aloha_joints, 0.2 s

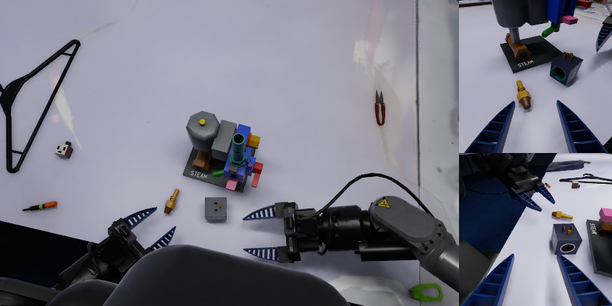R joints -44 -70 71 -104 28 -47 -24, 225 -42 59, -22 91 -35, 97 23 -1, 61. L joints 20 79 -61 -138 -90 43 -24, 210 162 41, 79 -48 -38, -51 -86 2, 61. Camera 127 -17 776, 36 8 -93, 22 -98 0
[0.348, 1.381, -1.072, -2.408, -1.570, 0.748, -0.425, 0.60, -0.761, -1.217, 1.235, -1.810, 0.488, -0.814, -0.423, 0.60]

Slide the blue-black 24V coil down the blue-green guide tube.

[0.293, 1.481, -0.997, -2.425, -1.580, 0.584, -0.496, 0.60, -0.761, -1.217, 1.235, -1.810, 0.488, -0.814, -0.423, 0.61]
